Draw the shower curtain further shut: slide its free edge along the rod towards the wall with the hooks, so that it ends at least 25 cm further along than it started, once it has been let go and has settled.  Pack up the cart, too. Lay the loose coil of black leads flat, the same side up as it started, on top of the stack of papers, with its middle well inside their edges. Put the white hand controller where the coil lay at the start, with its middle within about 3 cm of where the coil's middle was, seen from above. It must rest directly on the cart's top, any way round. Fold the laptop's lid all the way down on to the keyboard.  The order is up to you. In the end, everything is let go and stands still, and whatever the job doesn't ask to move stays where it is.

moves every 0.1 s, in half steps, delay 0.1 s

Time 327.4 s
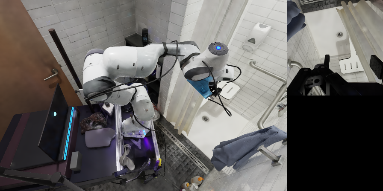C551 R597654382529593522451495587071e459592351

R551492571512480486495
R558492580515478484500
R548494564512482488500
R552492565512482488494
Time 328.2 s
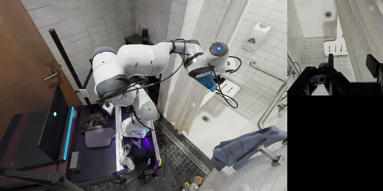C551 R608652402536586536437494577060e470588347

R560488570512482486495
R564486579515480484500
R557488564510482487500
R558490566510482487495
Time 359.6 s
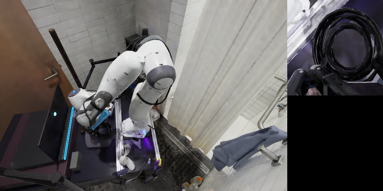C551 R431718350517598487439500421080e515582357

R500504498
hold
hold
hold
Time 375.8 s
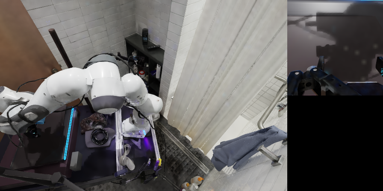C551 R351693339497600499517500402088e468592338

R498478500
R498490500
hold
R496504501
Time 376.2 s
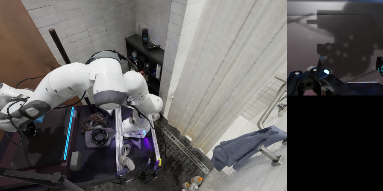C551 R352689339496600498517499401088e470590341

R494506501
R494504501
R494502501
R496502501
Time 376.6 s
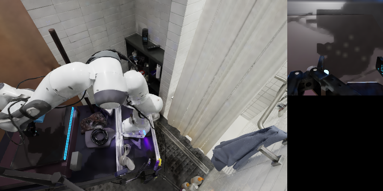C551 R351689339495600498517499401088e470590341

R496502501
R496502501
R498502502
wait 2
R508506491500498498500e500500500
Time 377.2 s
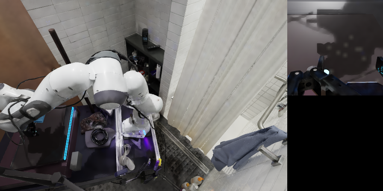C551 R351689339495600499517500401088e470590341

R539520470497494491500e510490514
R587540435495486483500e523478536
R651560395490476472500e538464567
R715564358487464466500e552452604
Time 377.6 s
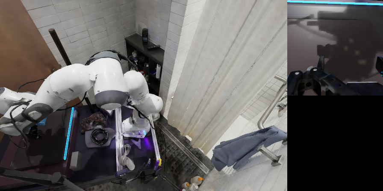C551 R356694335499600500521500402088e471589341

R678538387486472473500e545456598
R716526381484464473500e553454626
R758514381484452473500e558456655
R711504412485460479500e547466635
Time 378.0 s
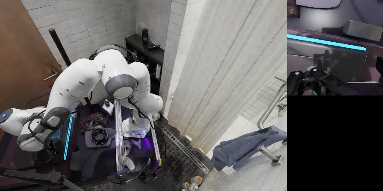C551 R384704316514599501538495407088e477585349

R746494416487450482500e552472658
R773486430488438488500e550484680
R718486454489452492500e538492652
R736482467490444498500e538504668
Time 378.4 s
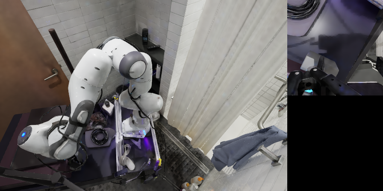C551 R418706303522597505561490421088e483581365

R732484493489438506500e534518680
R737488512490430515500e532532692
R720494527489432520500e526544691
R678498539486442522500e520554677
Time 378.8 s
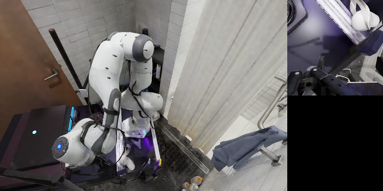C551 R451706300517598512584492446088e488582384

R629500543487454520500e514554650
R579500535487470516500e510546615
R543498521491484509500e506534578
R520498511491494505500
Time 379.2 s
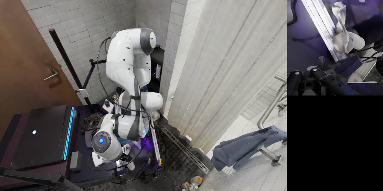C551 R470706305504599511595500467088e490587402

R510496504496498501500
R506498503
R504498503
hold
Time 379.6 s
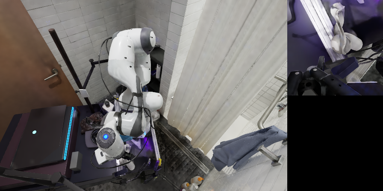C551 R472706305503600509595500469088e490589406

hold
hold
hold
hold
hold
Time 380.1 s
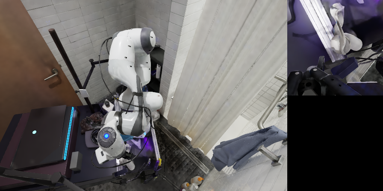C551 R472706306503600508595500469088e490589407

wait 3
R497516506507488495500
R496532510514476488500
R494548513519466481500e448474423
R490556515524460478500e442466397
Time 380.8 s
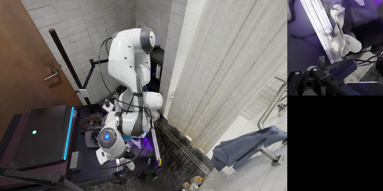C551 R473708307504599510597499474088e489589405

R484560512526458476500
R478560511528458476500
R478568513528462480500
R481572515525466482500
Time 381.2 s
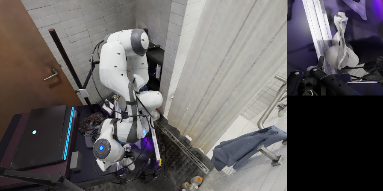C551 R473716310512597522599490493088e482585394

R485556508518478487500
R489554504510486489500
R491550503505492493500
R495546503503496492500
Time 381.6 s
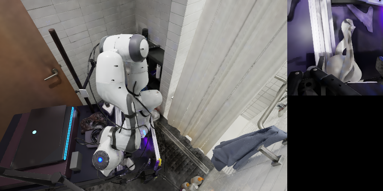C551 R472724313513594532599485504088e481582379

R498534502501498492500
R500532502499500494500
R500530502499500494500
R502530502497500493500
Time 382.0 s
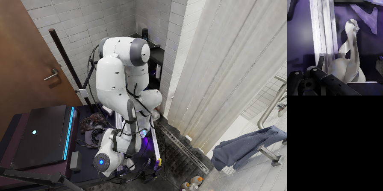C551 R472729314512593534599485505088e482581372

R502528502499500494500
R502528502499500494500
R502528502499502494500
R502526502497502493500
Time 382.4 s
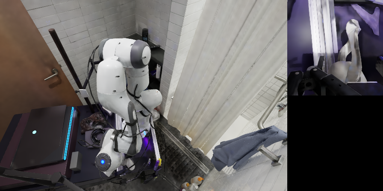C551 R473732315513593534599485505088e483581369

R500520500497502493500
R498514500497500493500
R498510498499500494500
R499508496497500493500
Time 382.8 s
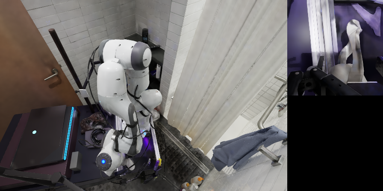C551 R473733315513593534599484505088e483581367

R499508496
R497508495
R496508497
R496506497
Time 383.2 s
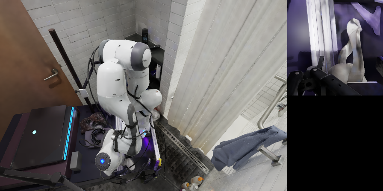C551 R473734315515593533598482505088e483581366

R498502498
hold
R499498496
R499498496
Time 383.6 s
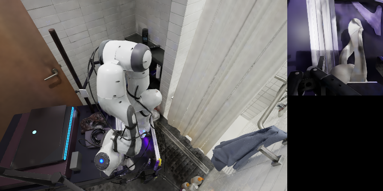C551 R473735315516593533598482506088e484581365

hold
hold
hold
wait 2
R500498502502500500460
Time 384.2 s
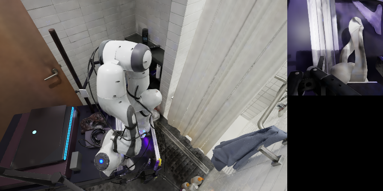C551 R473735315515593533598482506088e484581365

R500498502502500500460
R500498502502500500460
R500498502502500500460
R502498502502500500460
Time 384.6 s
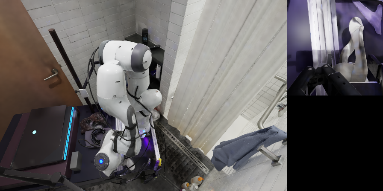C551 R473735315515593533598482506063e484581365

R500500502502500502460
R500500502502500502460
R500500502502500502460
hold
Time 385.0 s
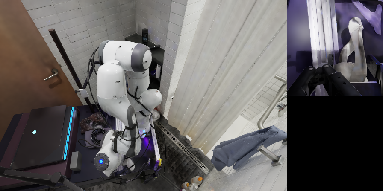C551 R473735315515593533598482506062e484581365

hold
hold
hold
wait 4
R498480502
